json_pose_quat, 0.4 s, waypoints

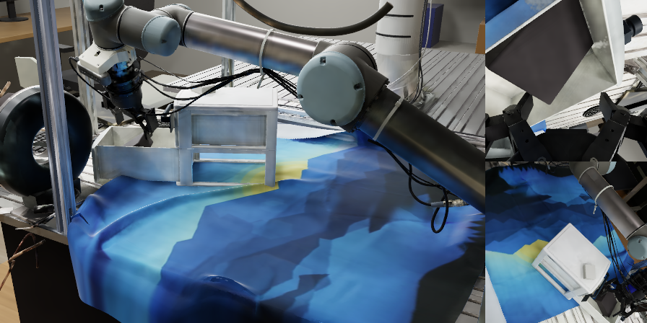R 912 49 105, 23 -46 -86, 96 -1 27, 87. Camera 33 1107 564, 44 -82 -37, -88 -48 1
{"arm": {"position": [0.912, 0.049, 0.105], "rotation": [0.258, 0.708, 0.653, -0.073], "gripper": 0.087}}

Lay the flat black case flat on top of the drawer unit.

{"arm": {"position": [0.972, 0.081, 0.145], "rotation": [0.228, 0.682, 0.690, 0.083]}}
